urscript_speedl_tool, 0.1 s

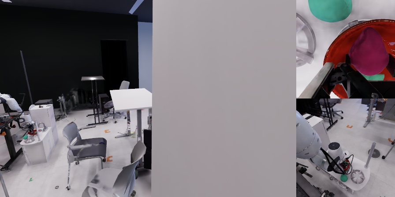R -1943 1219 2265, 8 100 3, -43 0 90, 59. Camera 1281, 0 26 96, 100 0 0

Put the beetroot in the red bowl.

speedl(in_tool([0.014, 0.004, -0.036, 0.01, 0.00, 0.08]), a=5)
rq_move(46)
